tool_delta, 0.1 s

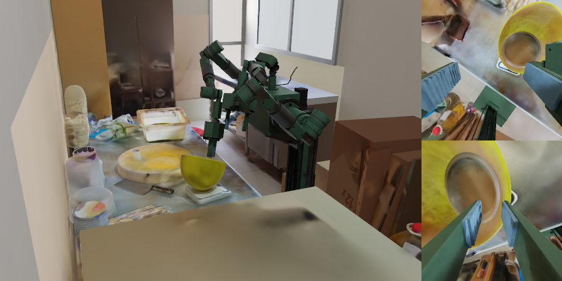R 2 671 1653, -13 94 -31, 37 34 87, 27. L 109 518 1592, -16 90 -40, -80 11 58, 86. Camera 843, 0 34 94, 100 0 0

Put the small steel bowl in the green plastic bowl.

R501509440501500500519 L500500500
